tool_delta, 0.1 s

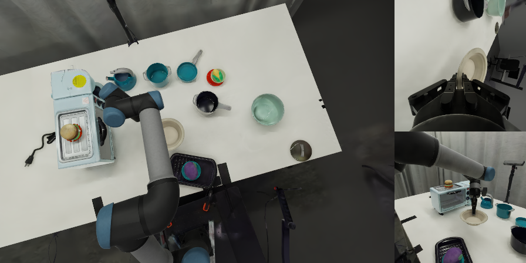R -191 1015 179, 58 72 -39, 60 -70 -39, 10. Camera 1138, 0 99 16, 100 0 0

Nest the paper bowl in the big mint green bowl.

R555580531505509490499
